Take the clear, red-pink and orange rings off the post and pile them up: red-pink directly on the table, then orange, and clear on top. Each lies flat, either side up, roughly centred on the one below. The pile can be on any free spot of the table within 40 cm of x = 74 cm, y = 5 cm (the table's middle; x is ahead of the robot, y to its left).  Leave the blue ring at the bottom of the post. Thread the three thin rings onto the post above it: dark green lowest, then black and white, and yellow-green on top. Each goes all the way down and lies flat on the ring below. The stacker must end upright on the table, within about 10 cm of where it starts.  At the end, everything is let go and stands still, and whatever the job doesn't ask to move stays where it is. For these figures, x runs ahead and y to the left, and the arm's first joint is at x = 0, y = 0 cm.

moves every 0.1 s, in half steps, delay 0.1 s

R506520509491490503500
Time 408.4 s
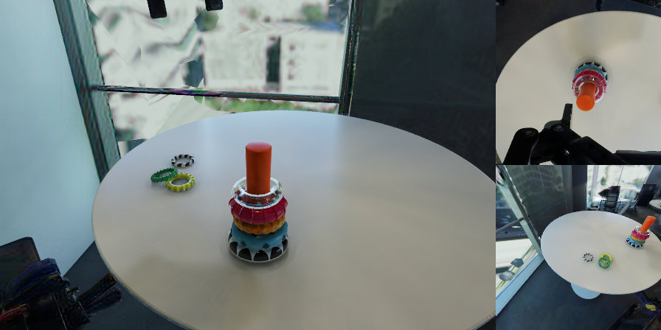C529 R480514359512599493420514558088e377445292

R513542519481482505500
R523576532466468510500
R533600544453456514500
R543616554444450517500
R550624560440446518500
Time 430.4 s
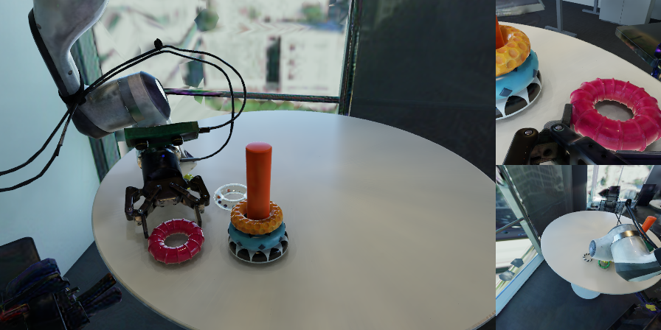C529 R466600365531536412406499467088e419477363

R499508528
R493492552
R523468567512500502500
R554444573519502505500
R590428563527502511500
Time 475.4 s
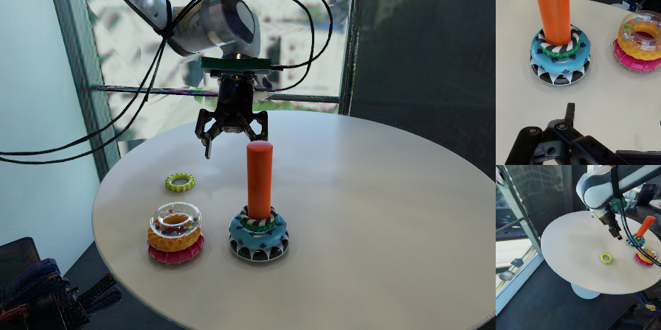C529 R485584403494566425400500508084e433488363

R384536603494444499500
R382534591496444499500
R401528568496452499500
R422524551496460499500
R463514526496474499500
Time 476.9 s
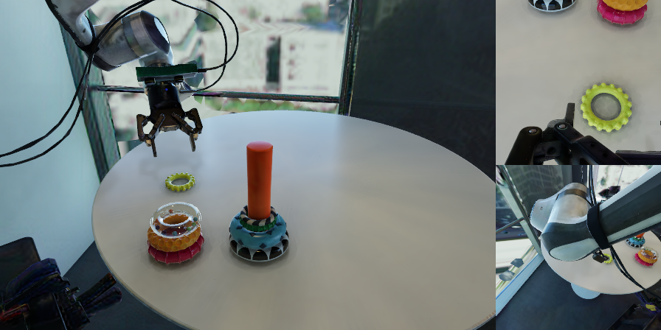C529 R457591424525564428406500467084e417490373

hold
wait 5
R504520489
R510536475
R515554464
R518562454
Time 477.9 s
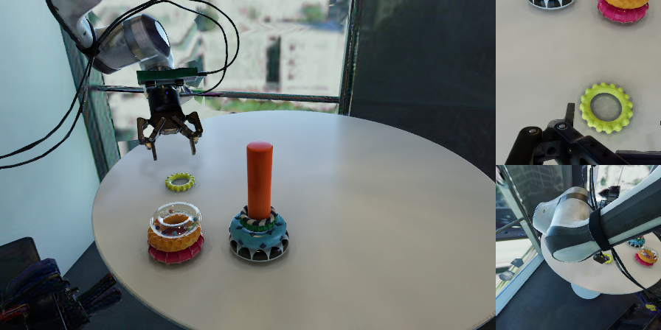C529 R457594423525564427406499467084e417490372

R516560454
R516554458
R509536471501502494500
R507522483501502494500
R503508492503502494500
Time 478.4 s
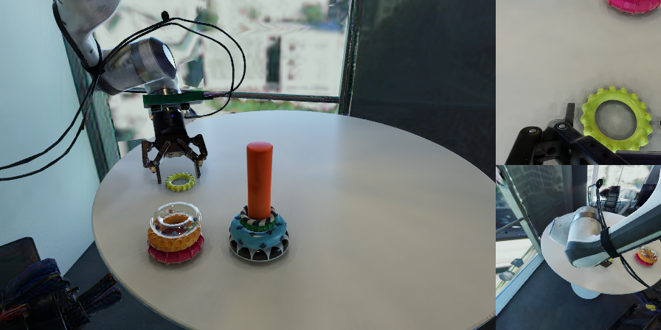C529 R460605415524564427406497466084e420491371

R504502499503502494500
R504500499503502494500
R504500499503502494500
R504498501503502494465
R504496501503502494465
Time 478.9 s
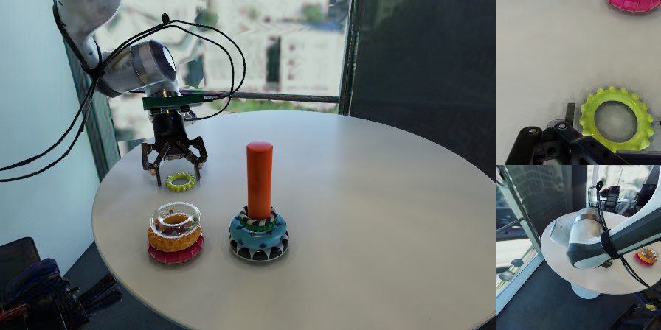C529 R460605415525564427406497466082e421491371

R502496500503502496468
R499498496500502498477
R497500495500502498482
R497500495500502498482
R499472492500504498482
R504444487
R512400476500506498490
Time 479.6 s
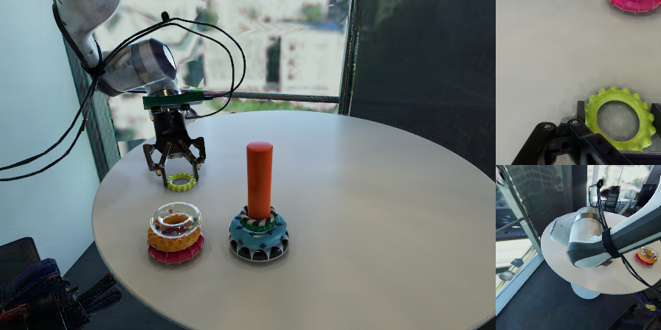C529 R461604415525564428406499466067e420489370

R520364465500508500490
R525336450500510502490
R529324438499512504490
R531324428499512506490
R532328424499512508490
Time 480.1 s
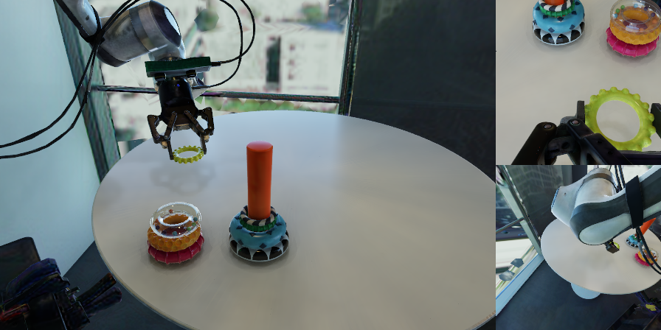C529 R469579409524564427404503471066e419476362

R537336417497514508490
R540344412499514508490
R552368400499514508490
R560388389499514508490
R573428375499512508490
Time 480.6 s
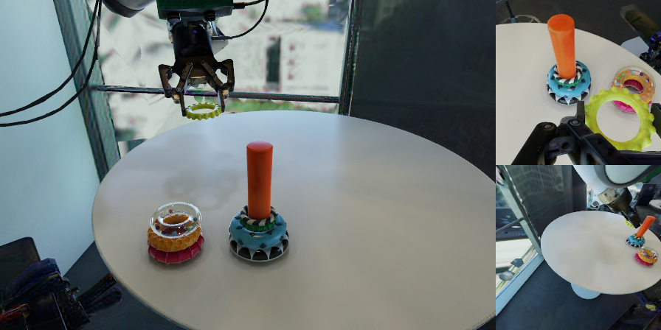C529 R480554396519564425402503478066e418464350

R581462366499510508490
R584494369499504506490
R587512377
R570516401
R554514422
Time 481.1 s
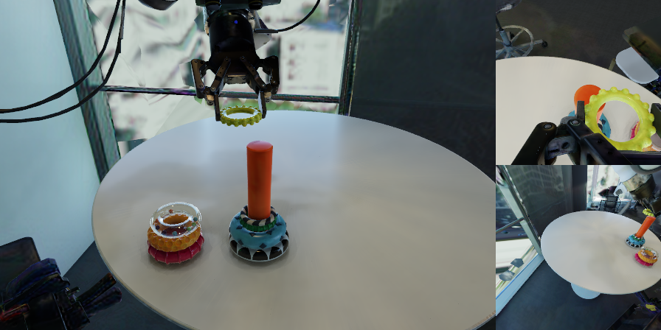C529 R499551370511564424401501486066e421458340

R528502458
R511492484
R502484500
R499482504
R501482504
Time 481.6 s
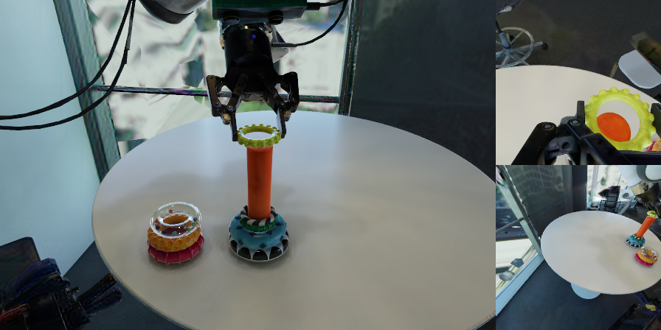C529 R502553364512564424401500485066e422457337

R499484504
R500490502
R500496502
hold
hold
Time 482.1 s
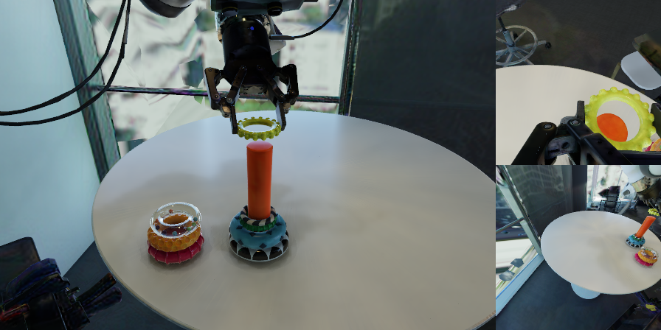C529 R502551365513564425401500483066e421456337

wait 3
R504514503500502500490
R507526507
R507526507
R507522507
R509528508
R511534508
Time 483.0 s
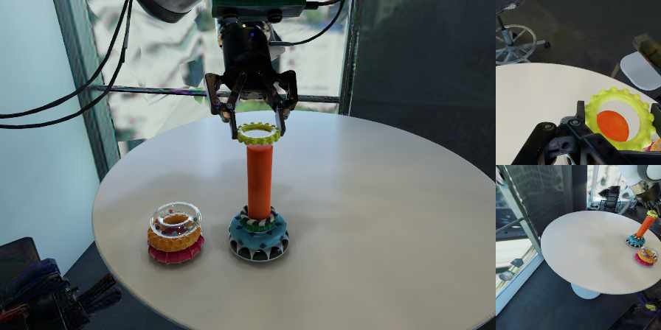C529 R502553365513564424402499482066e421457337

R511540506
R509544504
R509548504
R508548501
R508566501
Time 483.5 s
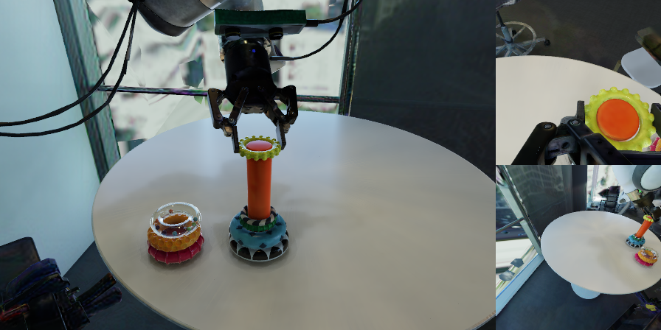C529 R503561366513564424402499482066e424460340

R506584499
R504606499
R505620497
R503614496
R501600496
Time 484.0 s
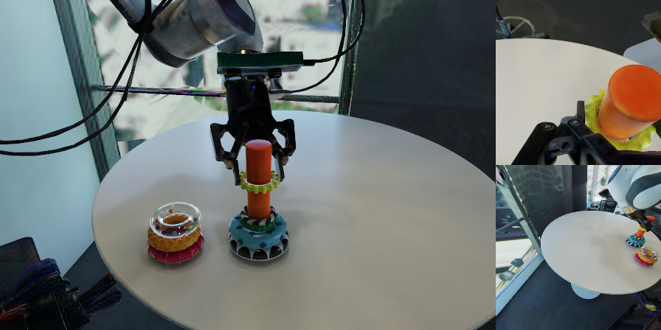C529 R503576366513564425402499482066e428464343

R502564498
R504534499
R506510501
R506500501
R506500501
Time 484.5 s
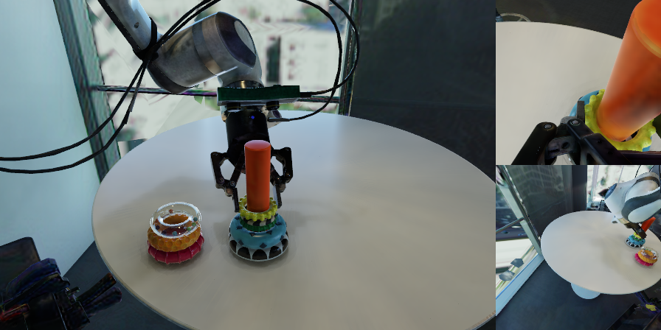C529 R502587365513564424402498482066e431469347

R506500501
R506498501
R504498501
hold
hold
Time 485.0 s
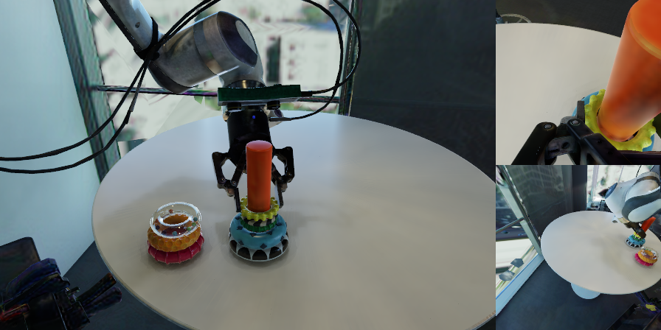C529 R503586365513564424401500483066e431469346

hold
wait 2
R498504502500502502522
R498506502500502502522
R498506502500502502522
R498506502500502502513
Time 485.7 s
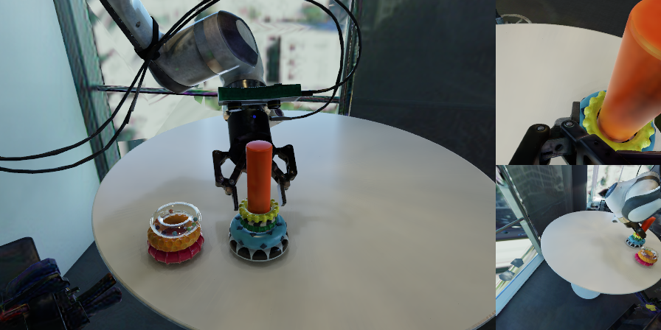C529 R503586365513564424401500484079e431469346

R494486521
R493466541
R486438569
R476416591
R472418590
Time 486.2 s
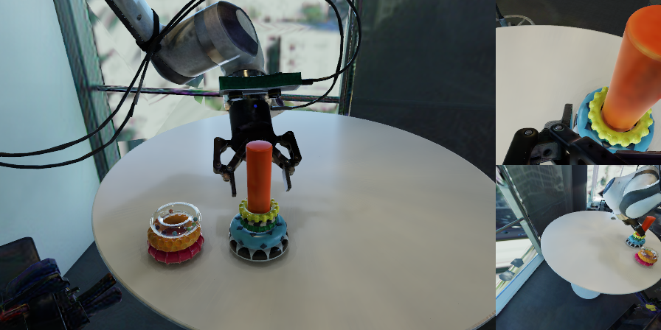C529 R503580372514565425401503484088e430469347

R474426581497500506500
R481456549497500508500
R486482524497500508500
R491500506496502509500
R490508500496502509500
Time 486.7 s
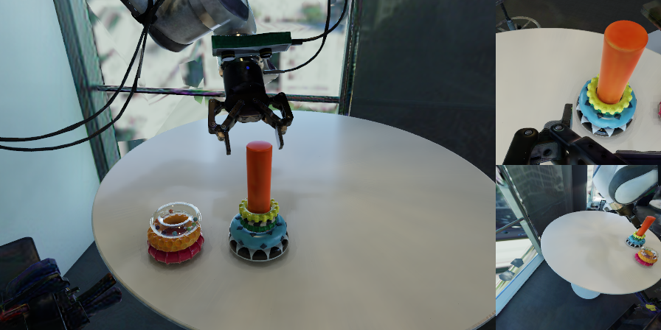C529 R502570382515564425401504483088e428469350

R490506500497502508500
R490504500499502508500
R491502503499502506500
R493500503
hold
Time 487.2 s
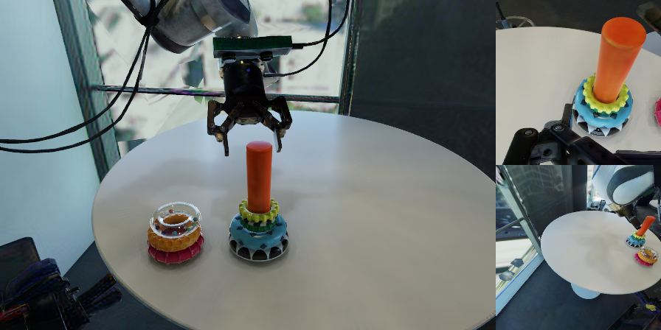C529 R501571382513564424401501484088e428470351

hold
hold
hold
hold
hold
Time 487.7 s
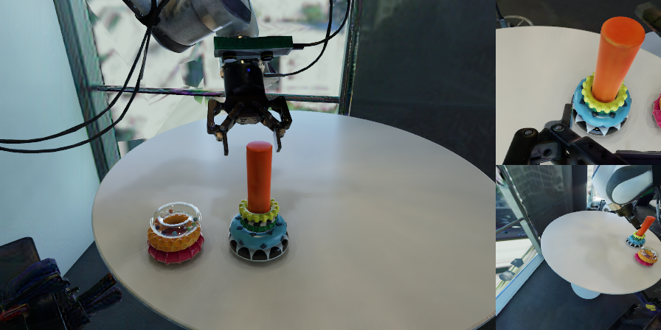C529 R500571382512564424401500484088e429470351

hold
hold
hold
hold
hold
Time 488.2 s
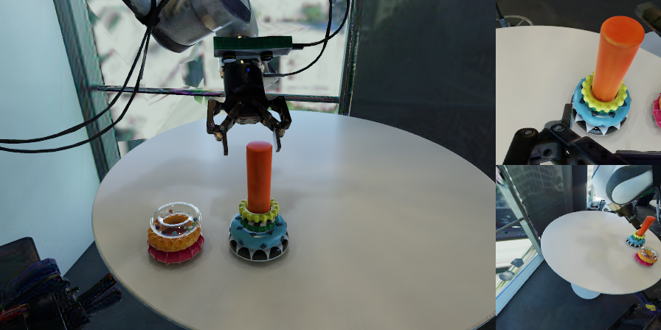C529 R500571382512564424401500484088e429470351

hold
hold
hold
hold
hold
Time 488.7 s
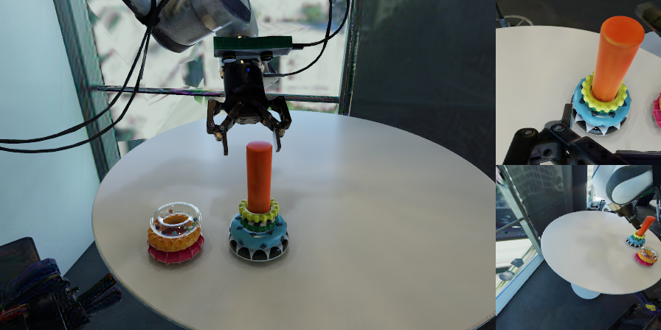C529 R500571382512564424401500484088e429470351

done
